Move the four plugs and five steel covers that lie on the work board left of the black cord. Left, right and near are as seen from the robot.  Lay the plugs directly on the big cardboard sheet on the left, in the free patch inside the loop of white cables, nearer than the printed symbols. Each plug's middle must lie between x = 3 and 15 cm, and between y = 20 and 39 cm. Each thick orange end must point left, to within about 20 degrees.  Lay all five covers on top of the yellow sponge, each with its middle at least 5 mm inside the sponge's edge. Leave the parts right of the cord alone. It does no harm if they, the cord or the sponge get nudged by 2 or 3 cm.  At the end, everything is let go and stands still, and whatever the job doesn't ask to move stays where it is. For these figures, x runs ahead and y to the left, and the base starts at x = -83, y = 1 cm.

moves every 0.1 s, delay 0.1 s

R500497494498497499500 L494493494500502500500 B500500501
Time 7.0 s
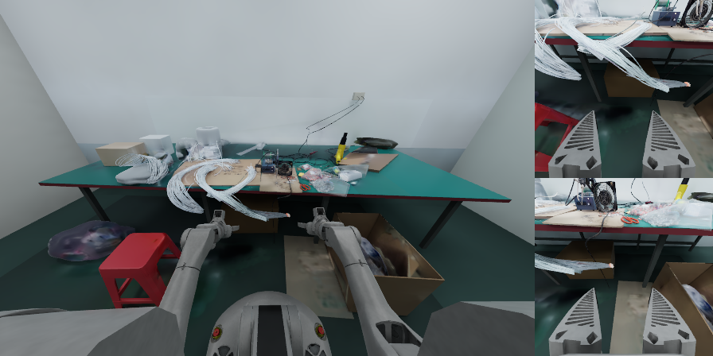C529 R564666413501564577600498500119e554606266 L443668408497566575600500503119e435606262 E500527

R499493487497493498500 L488485488499504500500
R499491482495490498460 L481480482499506500500
R500492478494489498460 L479478480499507500500
R501490478494489497460 L478478479499507501500
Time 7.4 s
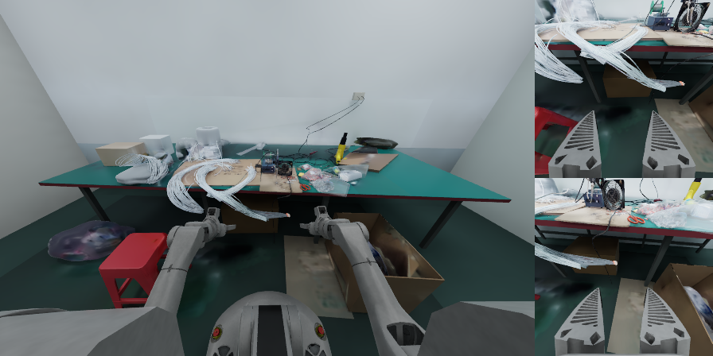C529 R563662408494568573599496512075e559607265 L437661403503567575600500496119e429605259 E500527

R501494485496493498460 L486487486499504501500
R501494485496493498464 L486487486499504501500
R498492482495491498489 L484481482499506500500
R500489479495490497500 L478477480499507501500
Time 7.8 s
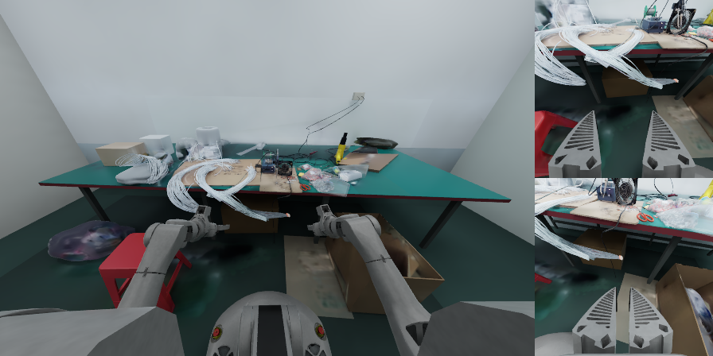C529 R563660400488573567597495523029e569607265 L431653397508567574599500489119e420602255 E500527

R500492488497493498500 L486487486499505501500
R500491488497493498500 L486487486499505500500
R498489483495490498500 L485481482498506499500
R500487480495489497500 L479477480498507501500
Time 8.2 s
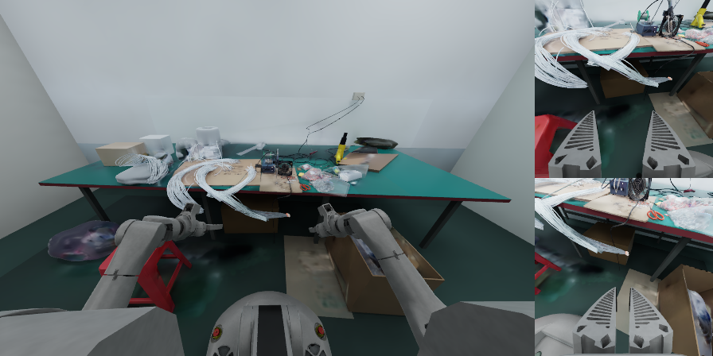C529 R562656393481578560593494537029e580604266 L424644390515568572598500480119e409597251 E500527

R503491489497493497500 L487486487499505501500
R501492488497493498500 L486487486499504501500
R498489483495491498500 L485482482499506500500
R501487480495489497500e558467510 L480478480499507501500
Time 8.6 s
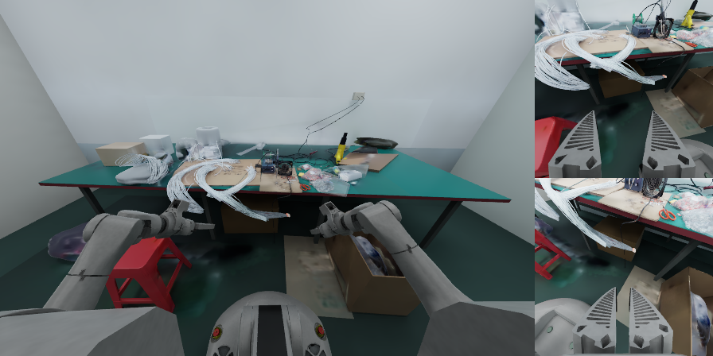C529 R560653387475581554588496547029e591600268 L418638385519569570597500474119e401591247 E500527

R511490490497494495500e541474509 L488487486499505501500
R513488493498494495500 L488486487499505501500e480478489
R502488485496491497500 L486480483499506500500e477472486
R501487481495489497500 L478477481499507501500
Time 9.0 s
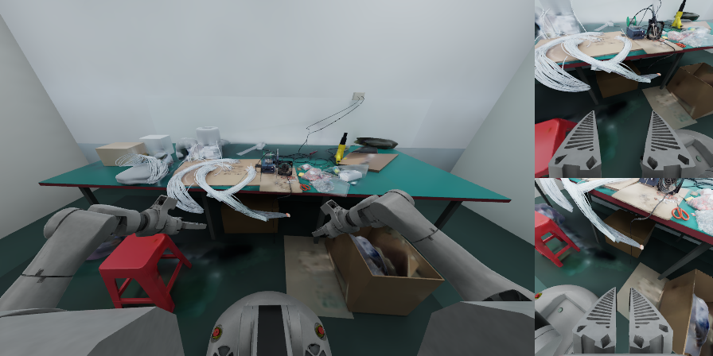C529 R562649381474585546582494557029e605591271 L412630379524569568594500467119e393583242 E500527

R503491489497493497500 L487488487499505501500
R503489489497494497500 L487488487499505501500
R498488483495491498500e525469507 L485482482499506500500
R504486484496490497500e527465507 L481480481499507500500
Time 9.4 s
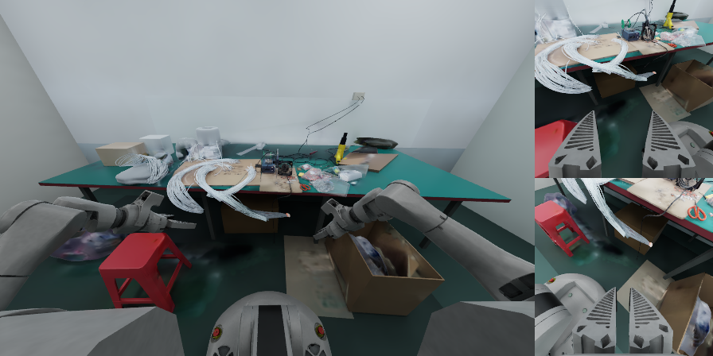C529 R561647373471588537574497567029e613582273 L406622373528570566592501460119e387574238 E500527

R506487494499493498500 L489489486499505500500
R502486485496490497500 L488488487499505500500
R499483474493486497500 L486482484499506500500
R504479487497490497500 L490489489499504500500
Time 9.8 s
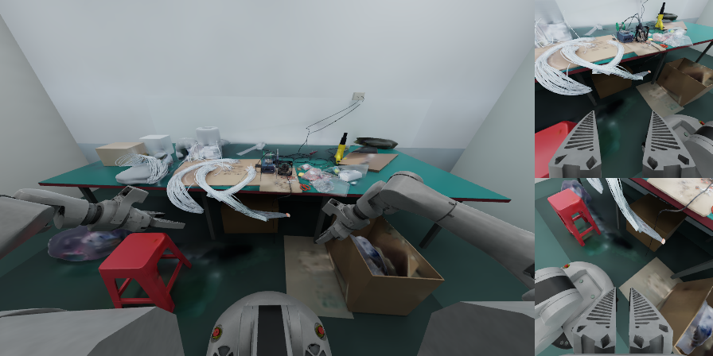C529 R560643364469592525563501578029e620572276 L400615367533570563588500453119e383566234 E500527

R506485498500495497500e510477505 L498499495e495488496
R502493498500496498500e507484504 L501501498e497491498
R502491501500497499500
R500493499500497500500
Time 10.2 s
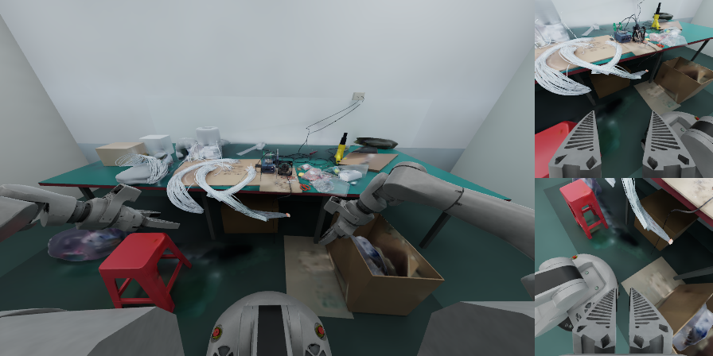C529 R562639362470593521558500581029e624564278 L399615366534571562588500452119e382562233 E500527

R500495498500498499500
R500496497499497499500
R501497498
R502496502
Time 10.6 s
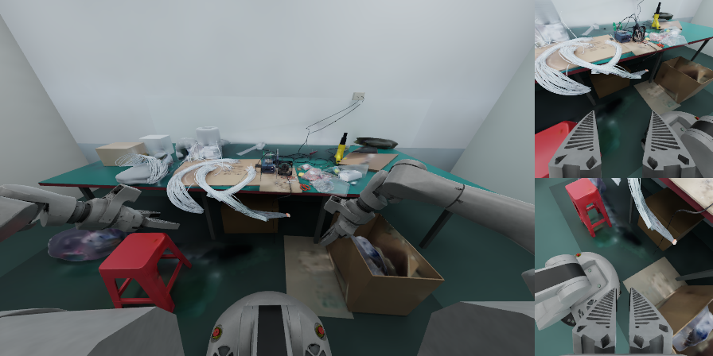C529 R561638361470593519555501583029e624562278 L399615366534571562588500452119e382562232 E500527

R501499502
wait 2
R500499501e500500500
R497500501e500499502
R493500501500499501500e499498503
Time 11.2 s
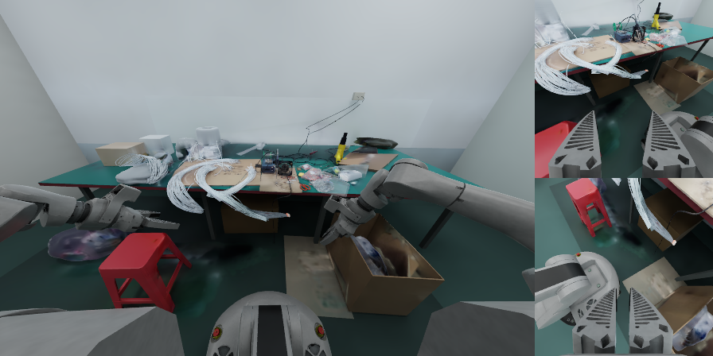C529 R562638361470593519555500583029e625562279 L399615366535571562588500452119e382562232 E500527

R489500502500497501500e499498505
R486499503500496501500e499497507
R483498505501496502500e499495509
R482496506501496502500e499493509
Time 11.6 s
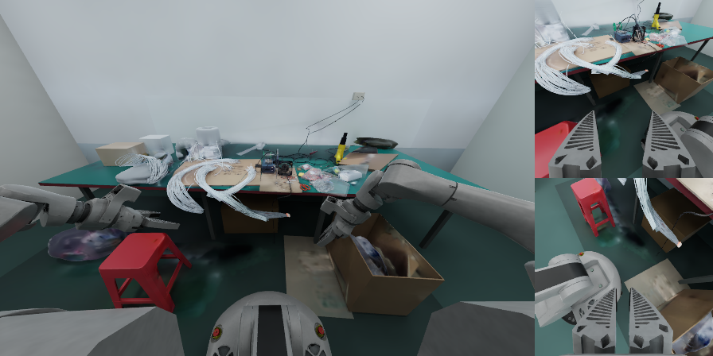C529 R556639361468593517551502586029e624560281 L399615366535571562588500452119e382562232 E500527

R481497505501496502500e499492511
R481495507502496502500e499490512
R481495507501496502500e499488513
R482494507501496501500e499486514
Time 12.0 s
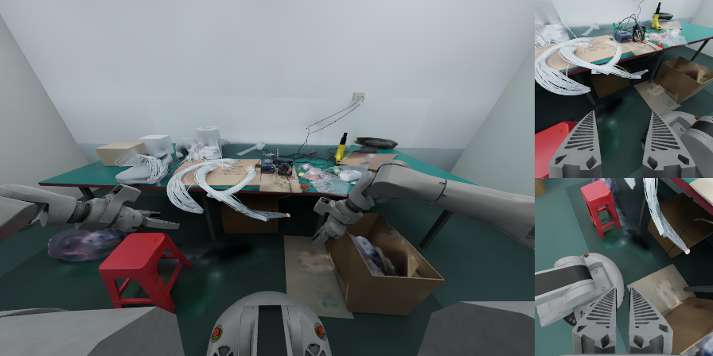C529 R549641359465593513545504589029e624557285 L399615366535571562588500452119e382562232 E500527

R482492509502496501500e499485513
R484492508502496501500e500483512
R487492507502497501500e500481510
R489491508502498501500e501479509
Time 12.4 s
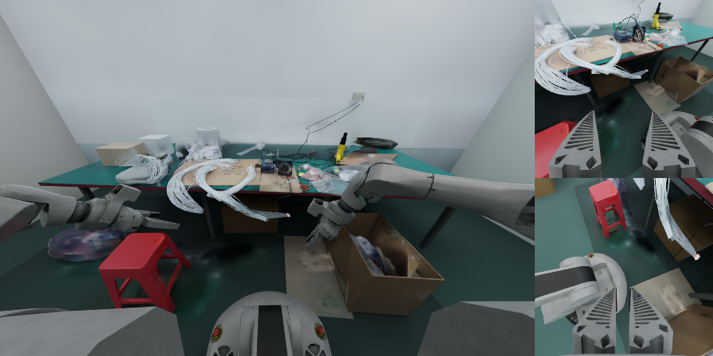C529 R543641358463592511540505591029e623551289 L399615366535571562588500452119e382562232 E500527

R493491507e501478508
R497490509502499500500e502477507
R500490509e502477505
R503491509e502476503
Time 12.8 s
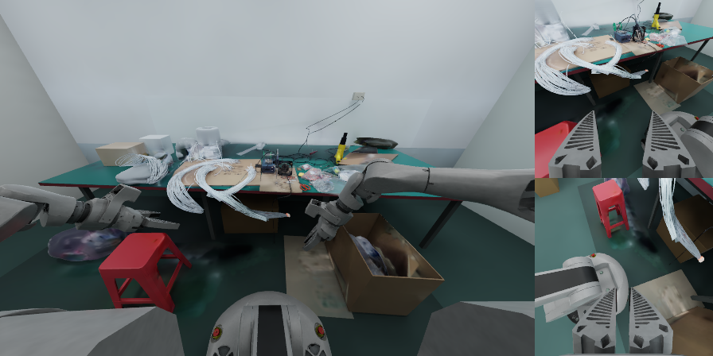C529 R542642357463593509538506592029e624543291 L399615366535571562588500452119e382562232 E500527

R506491509503502499500e503475501
R509489511503503499500e503475500
R512489511503504499500e503476498
R515490512503505499500e503477496
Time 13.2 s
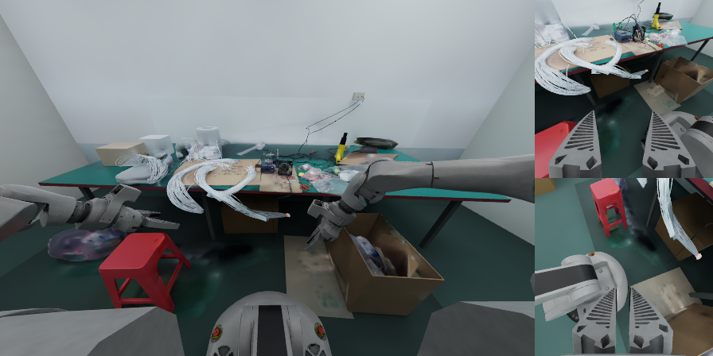C529 R546642357465593511542505591029e625535290 L399615366535571562588500452119e382562232 E500527

R516490511503505499500e503478495
R517489511502505499500e503479494
R517489511502505500500e503481493
R518491510503505500500e503482492
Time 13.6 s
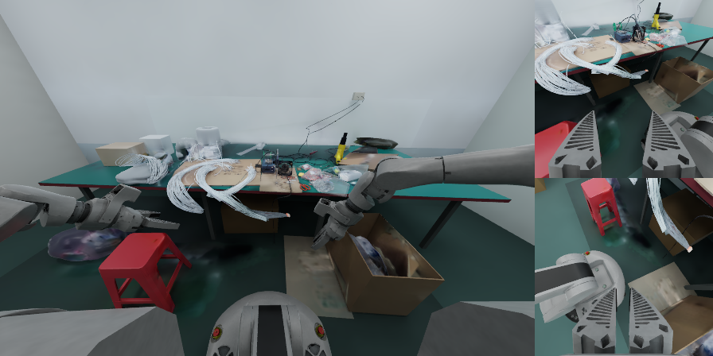C529 R553640358467594514548504588029e627527288 L399615366535571562588500452119e382562232 E500527

R517491510503506499500e503484492
R515490511503505499500e502487494
R514493508502504499500e502489494
R511494507502504500500e502491494
